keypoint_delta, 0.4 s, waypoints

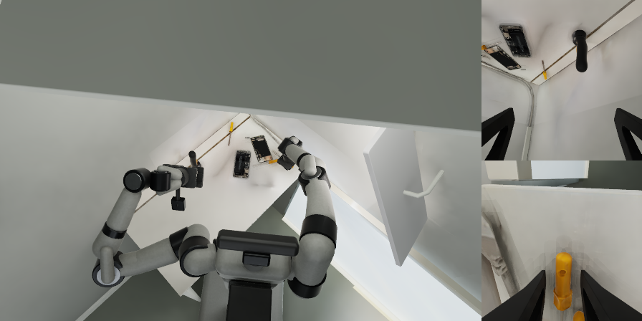R 255 1226 643, 18 97 15, -67 23 -71, 30. L -168 926 443, 10 84 54, -99 4 11, 89. Camera 1245, 2 88 47, 100 -2 0

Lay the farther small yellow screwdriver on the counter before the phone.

R498500501497501497503499503 L500500500504500500496500500
